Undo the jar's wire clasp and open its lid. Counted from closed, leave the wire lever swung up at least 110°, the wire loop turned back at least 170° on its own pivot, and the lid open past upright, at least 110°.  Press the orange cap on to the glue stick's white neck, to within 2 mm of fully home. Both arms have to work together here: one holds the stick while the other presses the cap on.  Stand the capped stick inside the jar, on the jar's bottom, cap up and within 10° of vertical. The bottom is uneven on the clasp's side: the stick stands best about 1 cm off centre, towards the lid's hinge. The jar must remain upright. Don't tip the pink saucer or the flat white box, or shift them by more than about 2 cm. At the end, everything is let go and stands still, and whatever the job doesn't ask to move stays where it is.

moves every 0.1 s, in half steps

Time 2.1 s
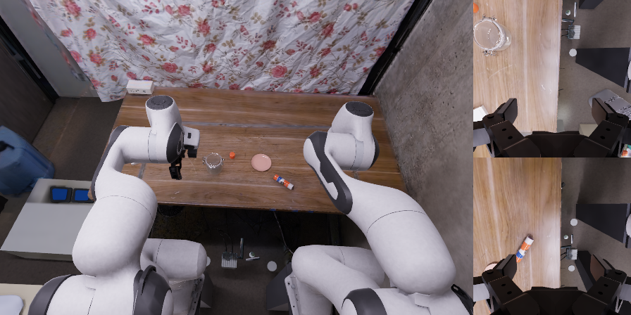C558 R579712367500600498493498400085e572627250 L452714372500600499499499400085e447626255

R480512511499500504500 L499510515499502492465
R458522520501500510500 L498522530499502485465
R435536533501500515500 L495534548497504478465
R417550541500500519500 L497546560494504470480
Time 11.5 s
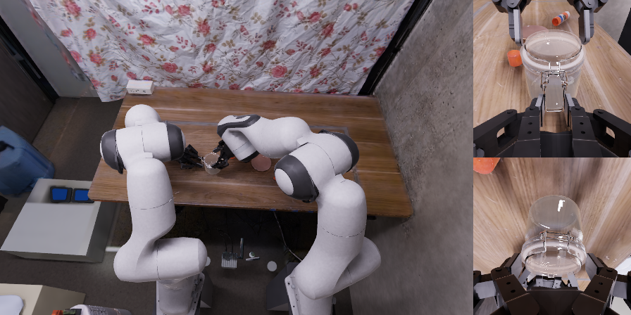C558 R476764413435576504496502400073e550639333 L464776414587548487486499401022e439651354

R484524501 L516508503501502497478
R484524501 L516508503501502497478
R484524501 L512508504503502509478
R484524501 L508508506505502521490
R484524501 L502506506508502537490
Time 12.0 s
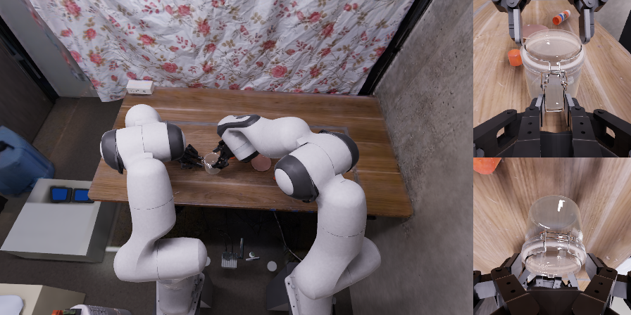C558 R476764413435576505495502400073e550639333 L464776415586550488486500401022e440650353

R483524499 L496506506509502552490
R482524496494500500490 L490504501508502561490
R479524494494500502490 L487502500509504564490
R479524494494500502490 L487500498509504564490
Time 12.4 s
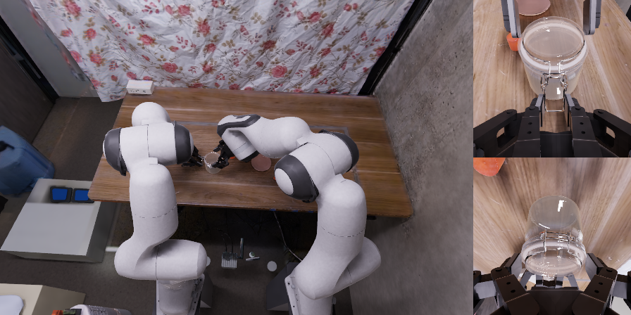C558 R477764414435576505494502400073e550639333 L462776416570571491487501401023e447642347

R478524492494500502490 L485496499509504564490
R478524492494498502490 L485494499508502563490
R478524492494498500490 L482492498508502563490
R478524492494498500490 L484490497508502561490
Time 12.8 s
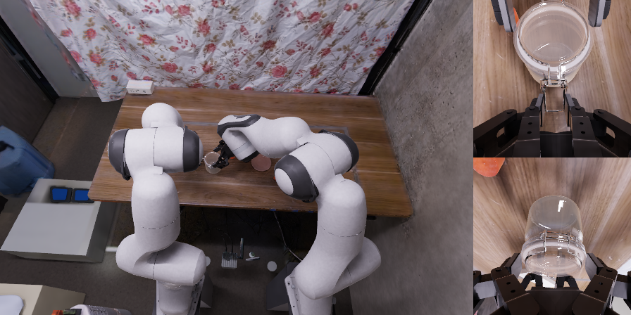C558 R477764414435576506494502400073e550639333 L460775416545589495486501401023e454636339

R478524492494498500490 L485488499508502561490
R478524492494498500490 L487486498508502556490
R478524492494498500490 L489486498507502552490
R478524492494498500490 L491486497507502546490
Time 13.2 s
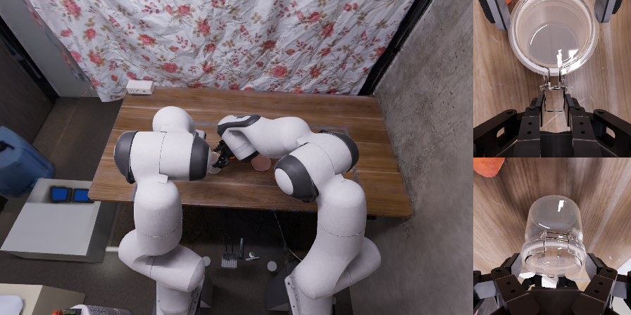C558 R477764414435576506494502400073e550639333 L458774417518598498486501401022e460632333

R478524492494498500490 L491486497505502540490
R478524492494498500490 L495488497505502528530
R478524492494498500490 L497492497503502516530
R478524492 L499494496501502508530
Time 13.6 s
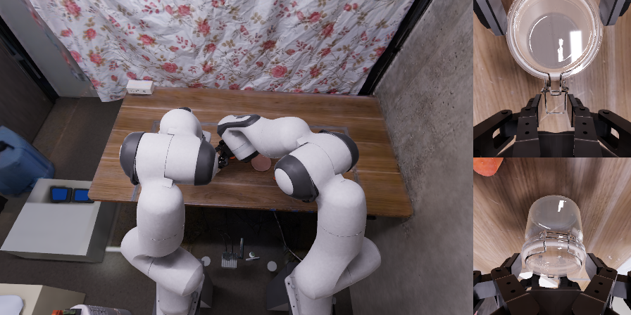C558 R476764413435576505494502400073e550639333 L458773417506600500485501401036e464632331

R481524494 L497494497500502506522
R489522499 L496490499499500498510
R498522501 L497490499499498490500
R501522502 L506488498497498478500
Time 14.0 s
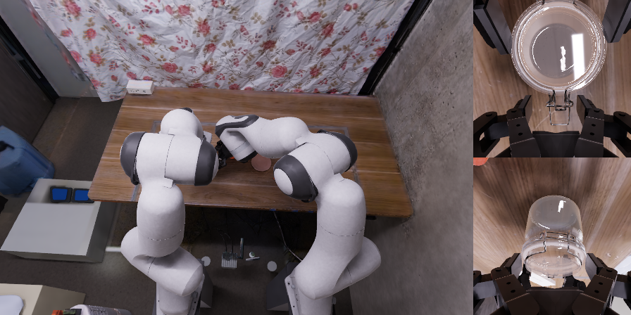C558 R474764413434575504494501400073e550639333 L459773416507600499485500401052e463632331

R501522502 L516488497495500468500
R503524501 L516486499496502470500
R503524501 L518482502496502470500
R503524501 L521482506496500470500
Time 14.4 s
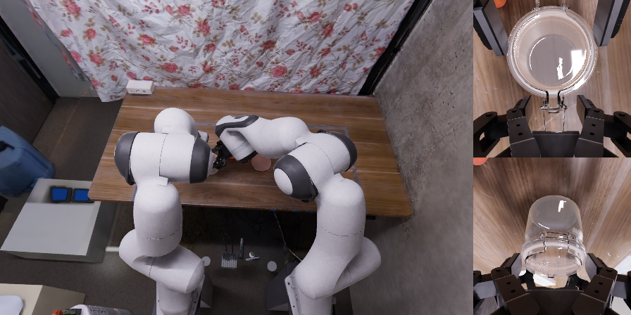C558 R474764413434575504494501400073e550639333 L460774414520598497485500401052e460632332

R502524499 L525482506496502470500
R502524499 L524482509496502470500
R502524499 L522484509496502470500
R502524499 L516486509499502477500
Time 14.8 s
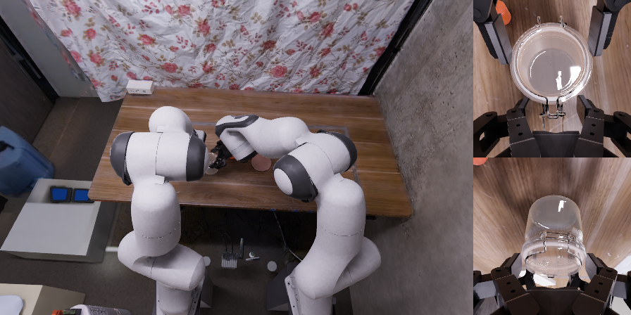C558 R474764413434575504494501400073e550639333 L462772414532595495486500401052e458632333

R502524499 L514490510499502484500
R503524501 L514492510501502489500
R503524501 L514494510501502491500
R503524501 L514494510501502491500
